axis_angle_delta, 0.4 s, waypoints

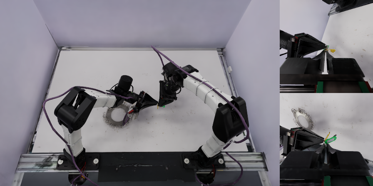R 256 -100 139, 9 34 -93, 1 -94 -35, 2. L 260 -71 128, -37 -92 -16, -37 30 -88, 3. Camera -172 9 946, 52 0 -86, -1 -100 0

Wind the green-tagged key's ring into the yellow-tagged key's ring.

right position: 0.1 0.1 -0.1; rotation: -0.58 0.23 -0.78 10.7; gripper: 0.0
left position: 0.0 0.0 -0.4; rotation: -0.29 0.24 0.93 4.3; gripper: 0.0
